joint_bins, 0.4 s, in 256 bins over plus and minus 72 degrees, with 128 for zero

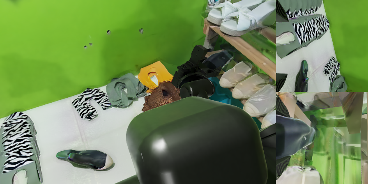R joints -20 -10 -3 -99 -26 29 -80, 508 -507 146, 25 -94 -24, -97 -26 1, 74. L joints 49 29 84 -148 49 62 -53, 264 428 225, 74 -34 -58, -41 -91 2, 94. Camera -21 105 805, 59 -25 -77, -39 -92 0

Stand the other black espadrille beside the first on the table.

125 127 127 122 126 135 125 88 128 128 128 128 128 128 128 255
